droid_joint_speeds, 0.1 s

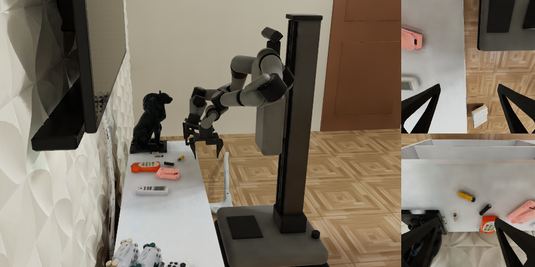R joints -4 50 -24 -143 -63 -46 -89, 358 -86 102, 32 3 -95, -1 100 3, 89. L joints -53 72 -76 -141 -6 57 -57, 296 173 126, -3 -1 -100, -100 1 3, 89. Camera 497 1795 823, -10 -93 -34, -99 11 0

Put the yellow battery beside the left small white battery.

[0.07, -0.49, -0.15, 0.37, -0.23, 0.88, -0.37, 0.11, 0.00, 0.00, 0.00, 0.00, 0.00, 0.00, 0.00, 0.01]
